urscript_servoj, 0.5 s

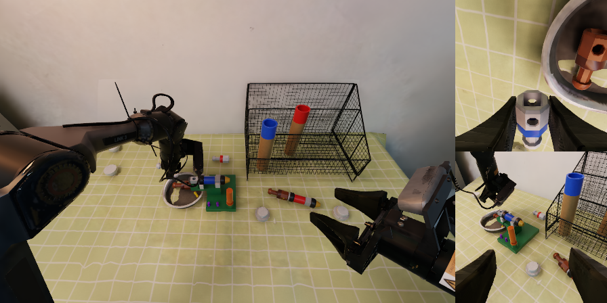R joints 38 28 -17 -11 13 12, 180 -148 238, 72 59 -37, 63 -78 -3, 69. L joints -22 115 -80 20 52 51, 413 214 75, 25 25 -94, -96 -9 -28, 27. Camera 20 22 548, 69 2 -73, 1 -100 -2
servoj([0.6561, 0.4933, -0.3023, -0.1879, 0.2240, 0.2008]) # right
rq_move(79) # right
servoj([-0.3897, 2.0050, -1.4019, 0.3477, 0.9094, 0.8830]) # left
rq_move(187) # left

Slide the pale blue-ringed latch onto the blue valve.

rq_move(78) # right
servoj([-0.4541, 1.9912, -1.4309, 0.1270, 1.1321, 1.0772]) # left
rq_move(255) # left
